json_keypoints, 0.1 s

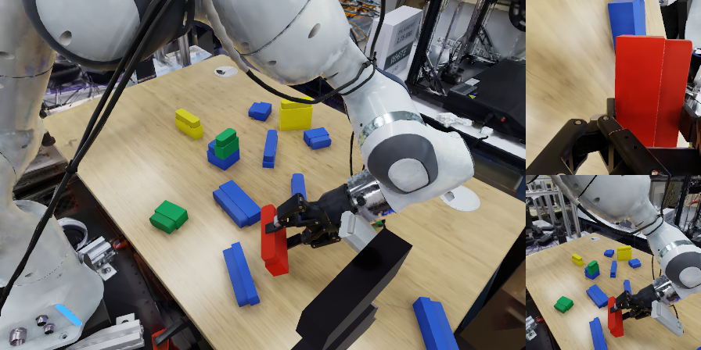R 388 -156 85, -65 44 -62, -54 30 78, 57. Camera 138 -487 624, 40 62 -68, 84 -54 0
{"arm": {"points": [465.8, -209.0, 159.8, 408.9, -167.7, 55.3, 367.2, -144.2, 115.6]}}

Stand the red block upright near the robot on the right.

{"arm": {"points": [475.1, -203.3, 131.5, 393.8, -162.9, 50.8, 375.8, -153.8, 82.1]}}
